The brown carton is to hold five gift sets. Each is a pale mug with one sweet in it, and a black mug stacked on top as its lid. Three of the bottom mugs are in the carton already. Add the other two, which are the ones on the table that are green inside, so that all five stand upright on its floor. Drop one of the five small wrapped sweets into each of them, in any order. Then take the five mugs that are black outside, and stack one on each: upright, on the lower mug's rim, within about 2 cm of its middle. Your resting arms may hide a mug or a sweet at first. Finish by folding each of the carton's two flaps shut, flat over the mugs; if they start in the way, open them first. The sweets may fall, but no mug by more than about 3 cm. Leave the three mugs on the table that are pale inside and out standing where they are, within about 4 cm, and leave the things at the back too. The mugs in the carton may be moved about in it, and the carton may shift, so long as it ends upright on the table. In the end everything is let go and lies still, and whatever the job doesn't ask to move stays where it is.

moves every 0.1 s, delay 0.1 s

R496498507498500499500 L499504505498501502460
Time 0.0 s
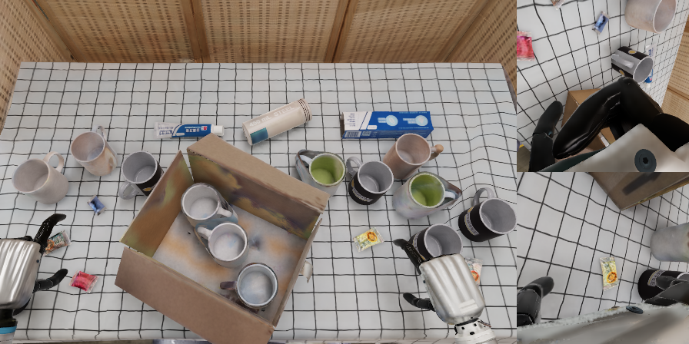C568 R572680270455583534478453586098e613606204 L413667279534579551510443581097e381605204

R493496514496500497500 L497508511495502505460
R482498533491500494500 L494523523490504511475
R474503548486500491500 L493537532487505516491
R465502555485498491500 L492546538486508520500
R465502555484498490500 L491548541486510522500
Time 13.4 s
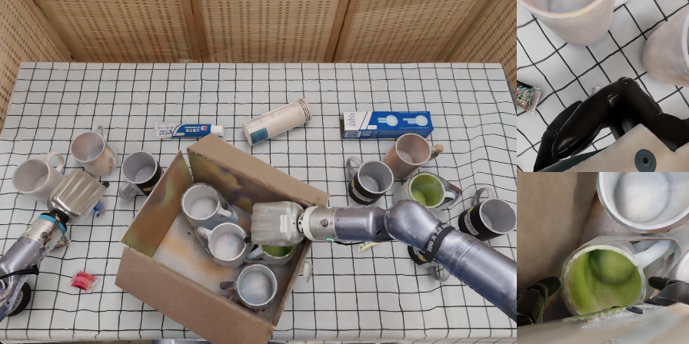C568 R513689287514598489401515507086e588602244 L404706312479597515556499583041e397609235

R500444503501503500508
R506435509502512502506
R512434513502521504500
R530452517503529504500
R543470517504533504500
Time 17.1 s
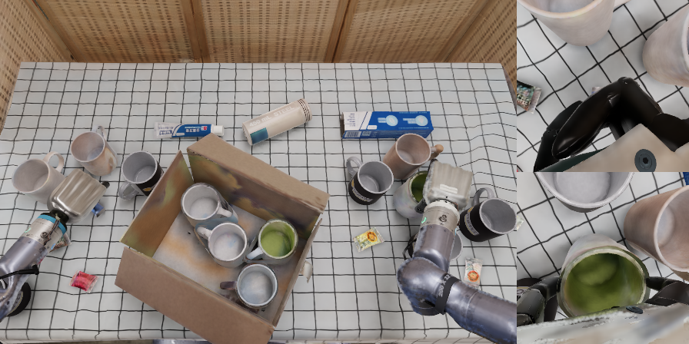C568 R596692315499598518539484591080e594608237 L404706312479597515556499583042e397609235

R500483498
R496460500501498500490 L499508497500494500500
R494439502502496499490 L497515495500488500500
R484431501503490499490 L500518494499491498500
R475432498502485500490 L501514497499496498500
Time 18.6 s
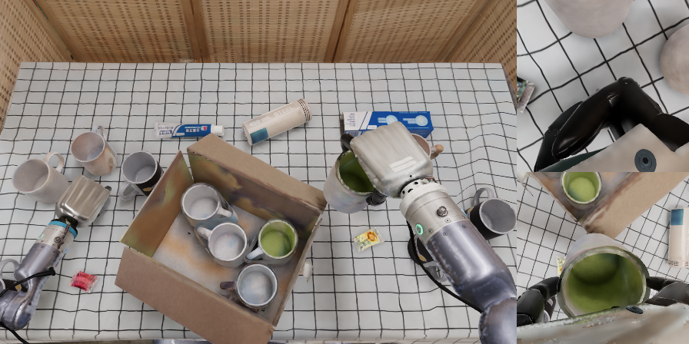C568 R537637302484598507456486588080e598559228 L403714311477597512547500588033e400616233

R432491489502475500490 L500501499500500500495
R432494487502476500490 L500501499500500500495
R432496485501476500490 L500502500500500500495
R432497485502476500490 L500502500500500500495
R433498486502476500490 L500502499500500500495
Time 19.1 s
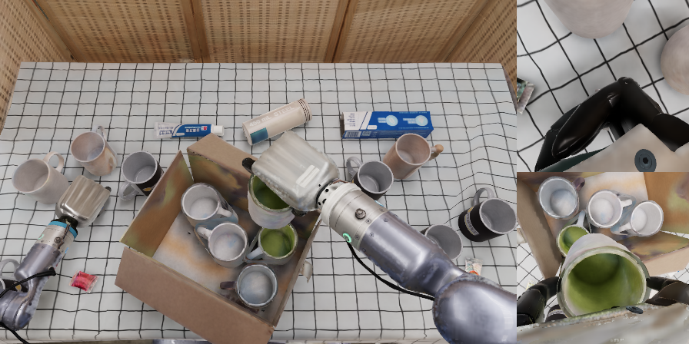C568 R502635294482598501422485561080e590562238 L403714311477597512547500588026e400617233

R432499485501476500490 L501502499500500500495
R432498486502477500490 L501499499500500500495
R432497485502477501490 L500496498500500500495
R442499488501480501490 L499490499500500500509
R451501490501483501490 L498485501
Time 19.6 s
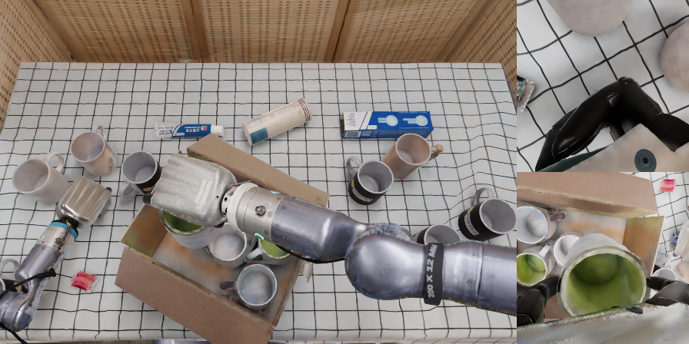C568 R470637286483598494404485526080e576570250 L404713311477596513547500588024e399615233

R468503495501489501490 L499483501
R481503497501494501490 L500482501
R492501501 L500489501
R496497501 L500496502
R498496502
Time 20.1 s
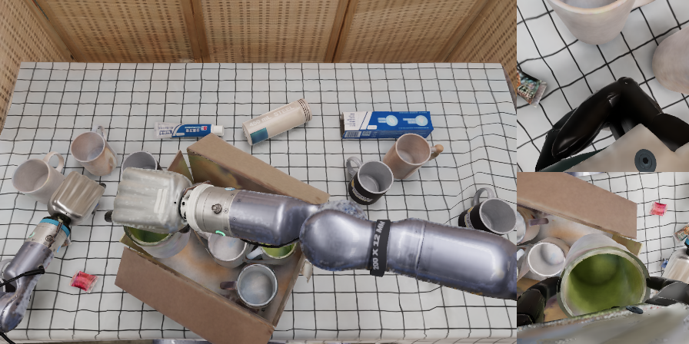C568 R462639284484598493402485515080e569577254 L403707311477596513547499588024e396609233

R498496502
R498496502
R498496502
R499497502
R499498501
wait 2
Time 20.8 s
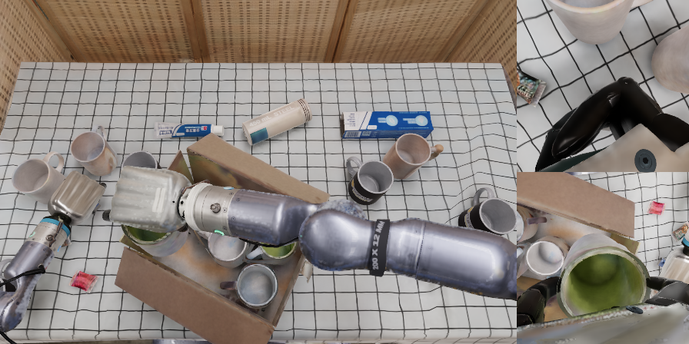C568 R461638284483598494402484515080e569578254 L403707311477596513547499588024e396609233

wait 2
R500505500
R500511499
R500525498
R500536499
R500543498
R500544499
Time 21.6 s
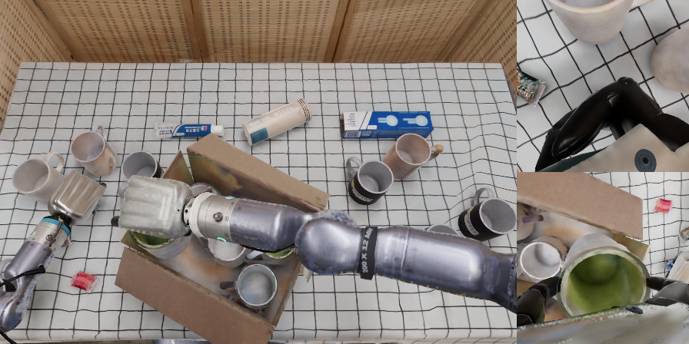C568 R461651284483598495402484514080e569589254 L403707311477596513547499588024e396609233

R500545498
R499546498
R499546497
R499545497
R499542496
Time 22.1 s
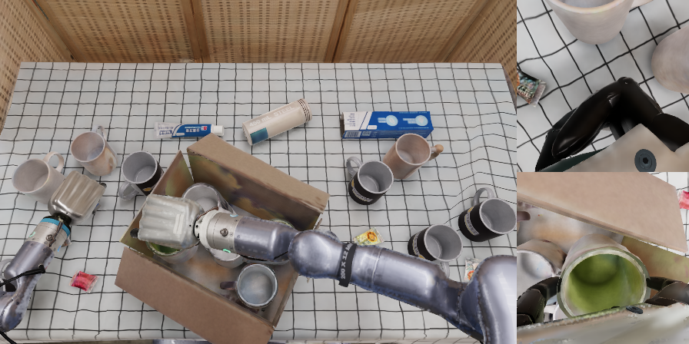C568 R461674285484599495402484514080e567612250 L403707311477596513547499588024e396609233

R499539496
R499532496
R498526496
R498518496
R498513496
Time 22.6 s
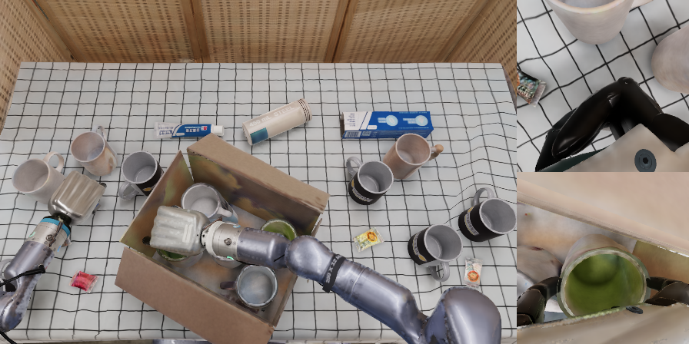C568 R461689285484599495402484515080e563626242 L403707311477596513547499588024e396609233

R498506497499500500517
R498503496499500500517
R498501496499499500512 L501491499
R498501496499499500505 L502482499
R499501497 L508462499499501498500
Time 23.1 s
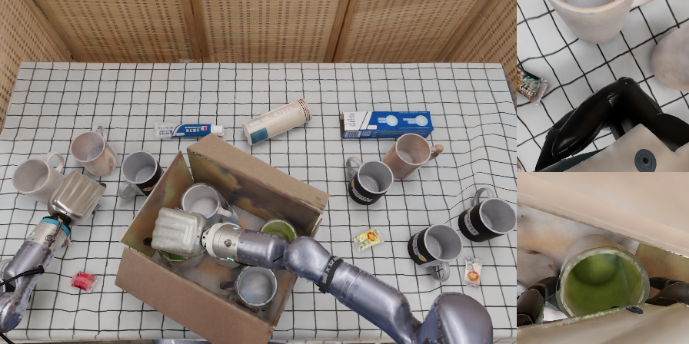C568 R461691285484598494402485515086e562628241 L404705311477596513547500588024e395606233

R500502497 L515447496498502497500
R500493497 L524440495498503495500
R499484498 L531441491497504494500
R513469503501503500462 L536444489496506494500
R527461505500506499462 L538446488496506494500
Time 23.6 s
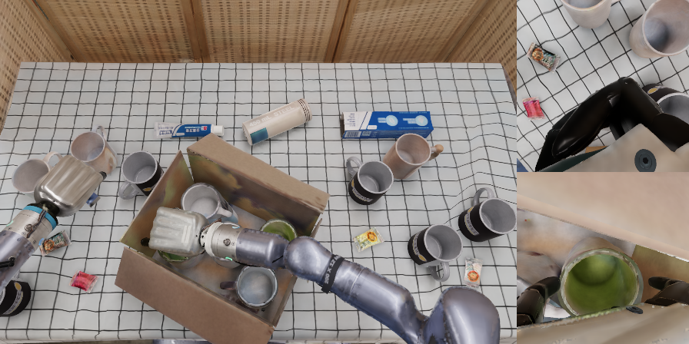C568 R461686284483598492403484517078e565623243 L416678307486599509552500586024e391581233

R546465509500510497485e542445515 L543451486495506494500
R557472510499512496500 L547454485495507494500
R562476510497515496500 L553464483495508494500
R562475511497515497500 L557473481495507494500
R561474510497514497500 L561490479494507495500
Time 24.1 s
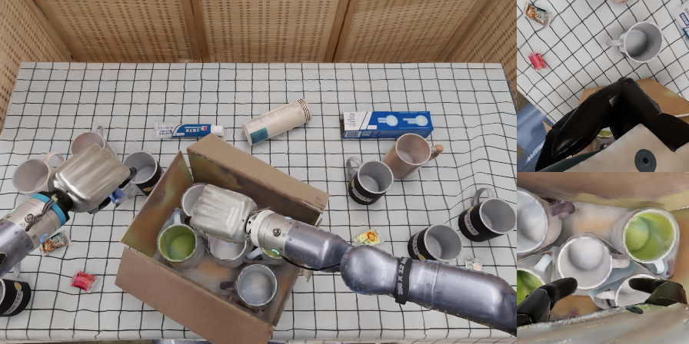C568 R489668289485599492409490540051e586597245 L443655299499600500562501578024e398560232

R561473510497514497500 L562501479495508495500
R561474510497515497500 L562516477495507495500
R562477510496515498500 L560524479495506496500
R563486510496516499500 L556533479494506496500
R565494510496517499500 L552538482494506496500
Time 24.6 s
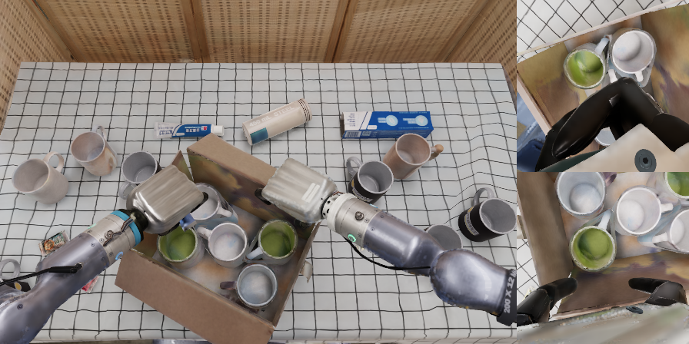C568 R520657295486598489423496564051e601580234 L475663289506599491572502570024e409565244

R563511506496517500500 L538539487495504497500
R561523505497517500500 L528536490497503497500
R555537500497516501500 L514527495
R550543498497515501500 L505519498
R543550493496513502500e510540477 L499509501
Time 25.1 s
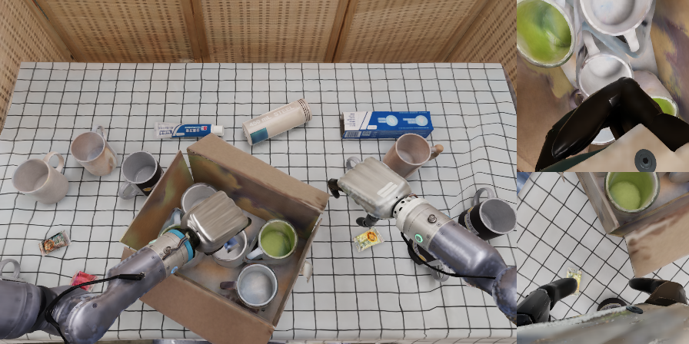C568 R550670296482598488444500583051e610587219 L487679285510598485575502566024e417580253

R539552492497512501500 L499503500
R533557490498509499500
R527558490497509501500
R517551492497507502500
R511544494498505501500
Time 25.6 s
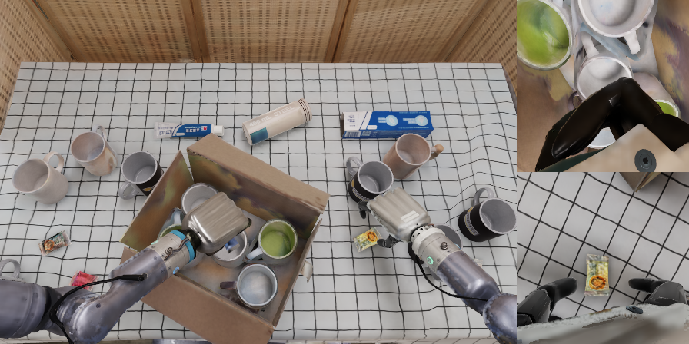C568 R566697293479597486459504591051e610610208 L487679285510598485575502566024e417582254

R504530497
R501519498
R500508500
R500503500e497506496
hold
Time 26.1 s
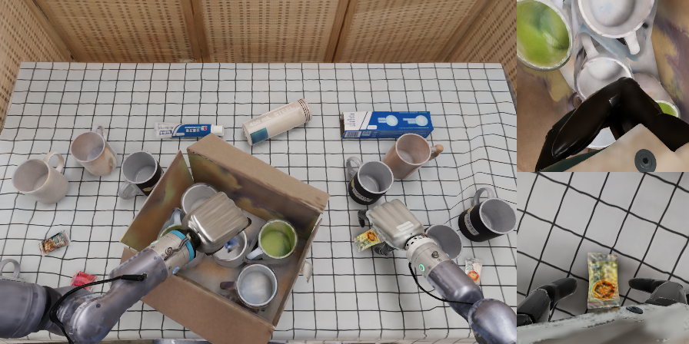C568 R566706292477596486462504592051e606621204 L487679285510598486575502566024e417582254

hold
hold
hold
L500500500500501500522
L500500500500501500522
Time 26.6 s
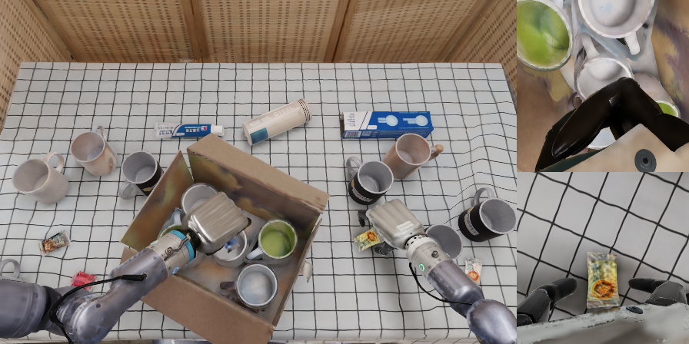C568 R567706292478597486461504592051e606621204 L487679285510599486575502566028e417582254

L500500500500500500510
hold
hold
hold
hold
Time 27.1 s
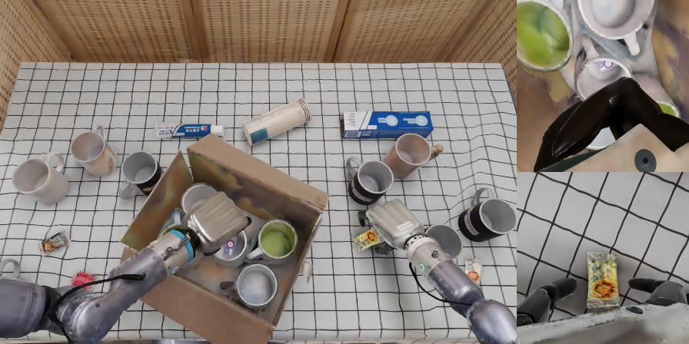C568 R567706292478597486461504592051e606622204 L487679285510599486575502566035e417582254

hold
hold
hold
L498492499500500500515
L495483500500500500515
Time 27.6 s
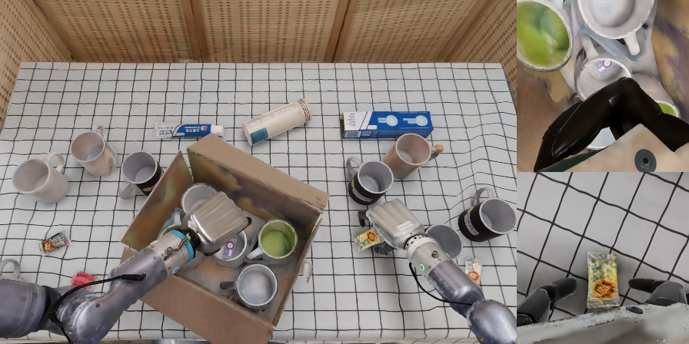C568 R567706292478597486461504592051e606622203 L487678284509599486575502566041e415579252

L479471501500497500509
L465462501500494499500
R500505499 L451463501501492499500
R500511499 L444466500501492499500
R500512499 L438474497501491499500
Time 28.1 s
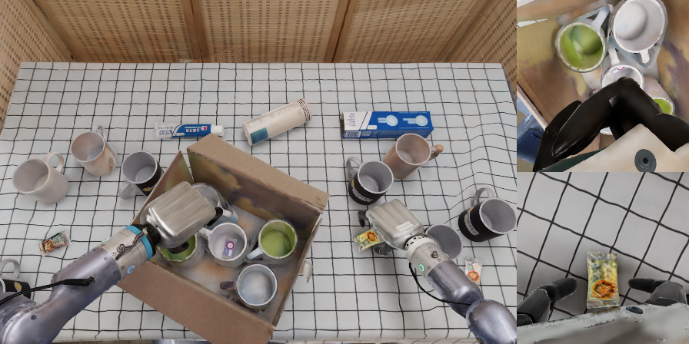C568 R567708292478597486461504592051e604624203 L469661284513598487569501573047e404565240

R500509500 L436479496502491500500
R500508500 L434490492502489501500
R499507500 L432498491503489502500
R499505500 L436513487503488502500
R500503500 L438524486503488504500
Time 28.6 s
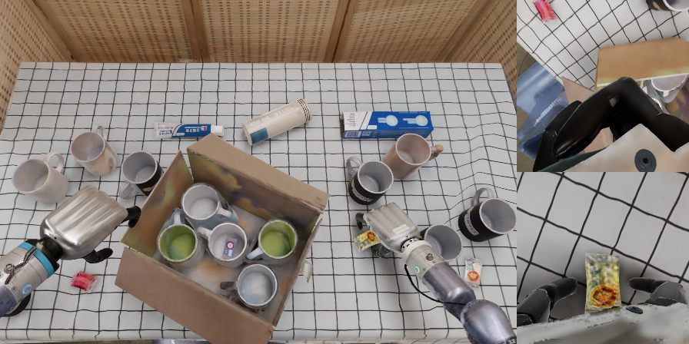C568 R567712292478597486461504592051e601629201 L440657280515599493556498583047e391558220

R500503500 L447538483501488503500
R500503500 L453544484500488504500
L461551483499490502500
R500502500 L464554485499491502500
R500503499 L470558486498493502500
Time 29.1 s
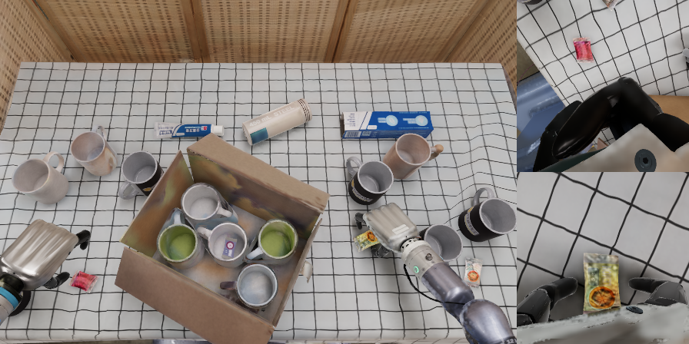C568 R567712292477596486461504592051e600630201 L413680272509600496538500592047e383576214

R500503499 L476558489498494501500
R500503499 L484551492499496501500
R500504499 L490544494
R500504499 L496530497
R500504498 L498519498500499500500
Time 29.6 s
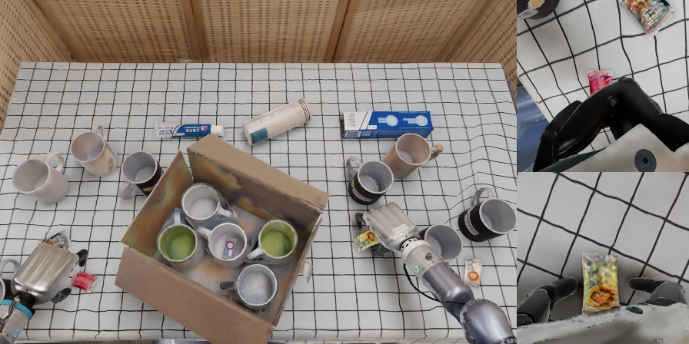C568 R567713292477596487461503592050e599630201 L405703269507600495533502594047e381596213

R500504498 L500508500
R500504498 L499503500
R500504498
R500504498
R500504498
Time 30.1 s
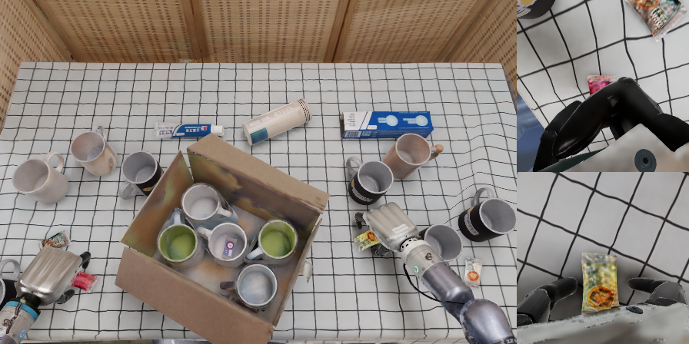C568 R567713292477596487461503592050e599631201 L405706268508600495532502595047e382600212

R500504498
R500504498
R500504498
R500504498
R500504498
R500504498
R500504498
R500504498
R500502498500499500495
R500501498500499500495
R500501498499500500495
R500501498499500499495
R500502498500499499495
R500502499500499499495
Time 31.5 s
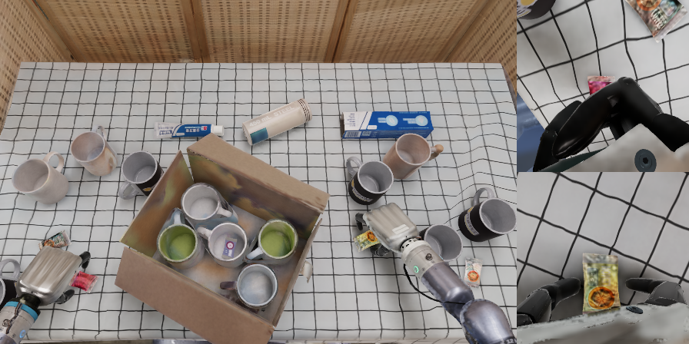C568 R567713292478597487461504592042e599631200 L405706268508600495532502595047e382600212

R500502499500500500495
R500502499500500499495
R500502499500500500495
R501502499500499500495
R501499499500500500495
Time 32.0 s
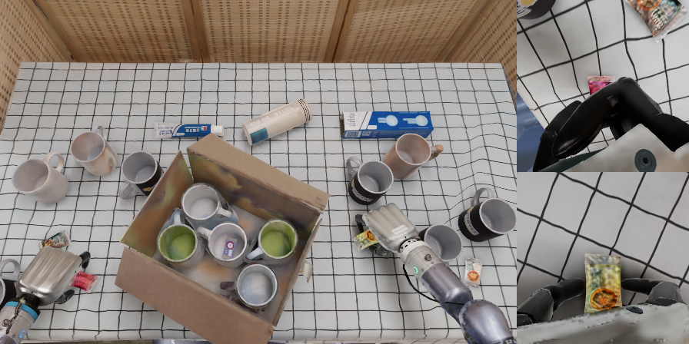C568 R567713292478597487461503592035e599631200 L405706268508600495532502595047e382600212

R500496499500500500495
R500490500500500499495
R500484501500500500509
R500481502
R500481502
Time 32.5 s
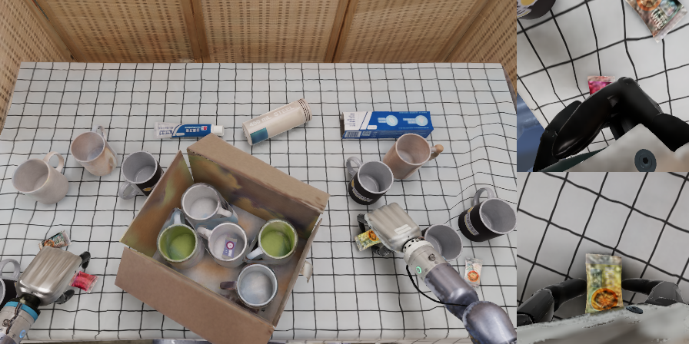C568 R567708291477596486462504592033e603626201 L405706268508600495532502595047e382600212

R499488502
R499495502
R498498501
R498498502
R498498502
R499498502
hold
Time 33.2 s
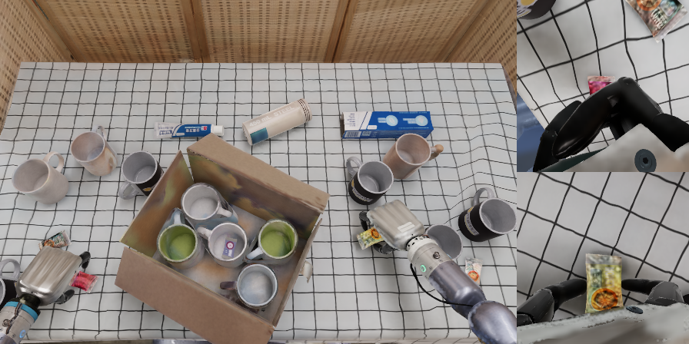C568 R567706292477596486461504592033e606621203 L405706268508600495532502595047e382600212

hold
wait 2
R499492500
R499484500500499500500
R497465500501495498500 L501507500
R493450499501493497500 L501514500
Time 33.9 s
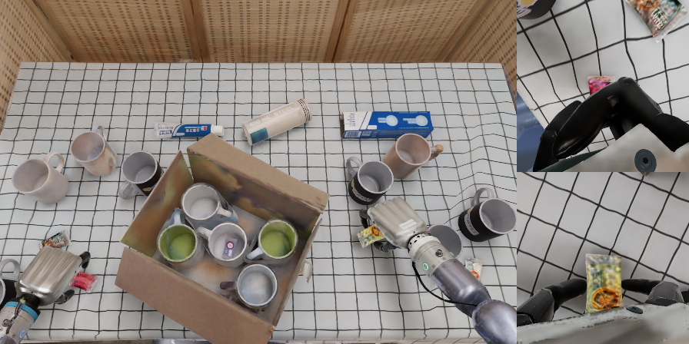C568 R565698292477596486459504591033e609612206 L405707269508600495532502595047e382601212

R486441501503488495500 L501514499
R481441500503485494500 L501511499
R474442500504482494500 L501508500
R470444501504480494500 L501506500
R461450503506478493500 L500504500500500501495
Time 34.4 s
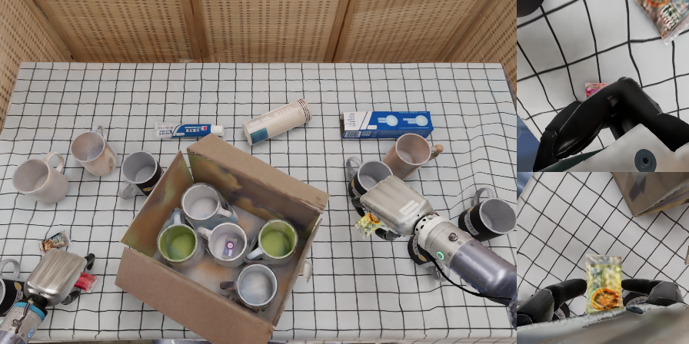C568 R554668292489599487436503577033e612586216 L405713268508600495532502595047e383606212

R455455505508476492500 L500502500500500501495
R446467504510475492500 L501501500500500500495
R441477506512476492500 L501501500500500499495
R437492503512477492500 L500501500500500500495
R436500503513478493500 L500501500500501500495
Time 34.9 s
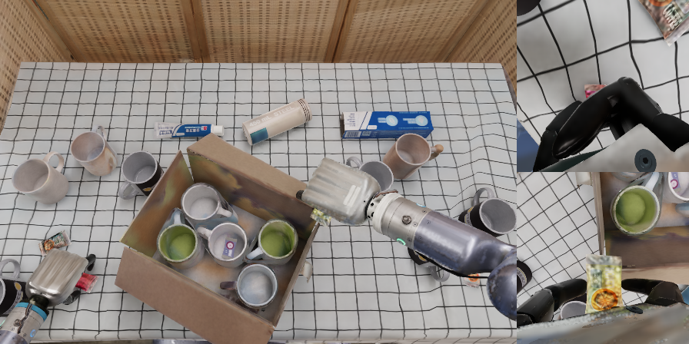C568 R526653295506600505410503544033e603576230 L405713268507600495532502595043e384607212

R435509501513478495500 L501501500500500500495
R437514504514480496500 L500501500500500501495
R439520508514481497500 L501501500500500499495
R440523511514480498500 L500501500500500500495
R446525515511482499500 L499502500500501501495
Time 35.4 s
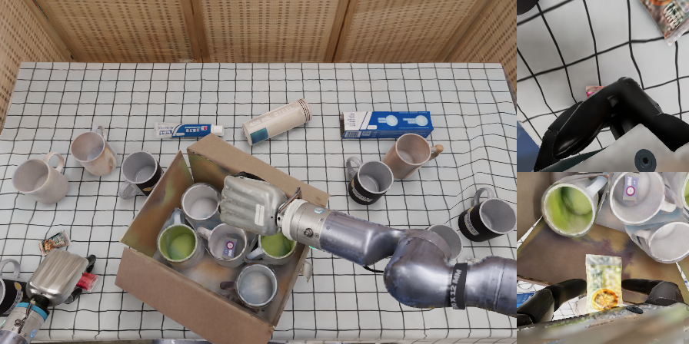C568 R497659297507595531401503511033e588585245 L405714268507600495532502595036e384607212

R453525519509484501500 L501502500499500500495
R462526519507488502500e461582488 L500498500499500500495
R468528515503490503500 L500495499499500500495
R476528512503492502500 L500490500500500500509
R482527508500495502500 L500486501
